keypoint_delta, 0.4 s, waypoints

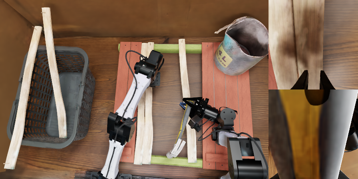R 98 967 198, -90 0 44, 19 -90 39, 36. L -56 1051 322, -3 99 11, 100 4 -7, 13. Camera 1128, -12 96 26, 99 13 0

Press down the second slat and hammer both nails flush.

R439505499502468500486531469 L494502502503499495512501495
